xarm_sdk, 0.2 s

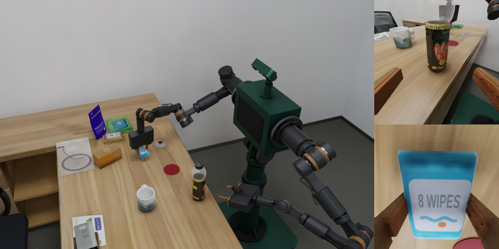R 573 -336 56, 1 -6 -100, -98 -21 1, 47. L 306 203 124, 56 -79 -25, -82 -58 1, 72. Base. Head 0 48. Camera 908 1211 1314, -31 -77 -56, -93 37 0
right.set_servo_cartesian([573.2, -336.4, 55.7, 179.7, -3.7, -78.1])
right.set_gripper_position(558)
left.set_servo_cartesian([306.1, 203.3, 124.3, 177.4, -75.4, -52.3])
left.set_gripper_position(850)
base.move(0.0, 0.0, 0.0)
head.move(0.0, 47.9)

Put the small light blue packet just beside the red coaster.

right.set_servo_cartesian([536.2, -214.7, 49.0, 179.2, -3.3, -53.3])
right.set_gripper_position(46)
left.set_servo_cartesian([305.9, 203.2, 124.3, 177.2, -75.4, -52.0])
